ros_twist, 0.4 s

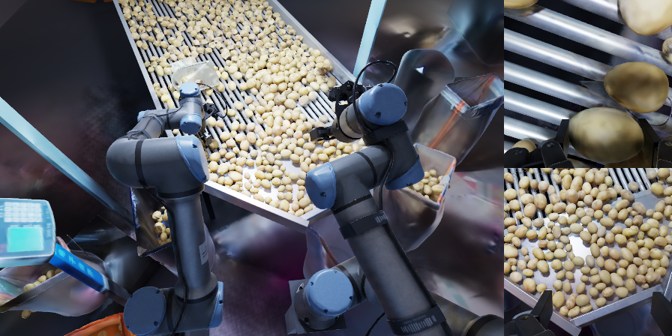R 374 -302 422, 47 1 -88, 3 -100 1, 87. L 711 132 33, -1 0 -100, -76 -65 1, 62. Camera -132 -37 1064, 55 -4 -83, -9 -100 -1

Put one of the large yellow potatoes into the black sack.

right_twist: {linear: {x: 0.000, y: 0.000, z: 0.000}, angular: {x: 0.00, y: 0.00, z: 0.00}}
right_gripper: {position: 0.088}
left_twist: {linear: {x: -0.101, y: 0.111, z: 0.181}, angular: {x: 0.00, y: 0.01, z: 0.61}}
left_gripper: {position: 0.022}
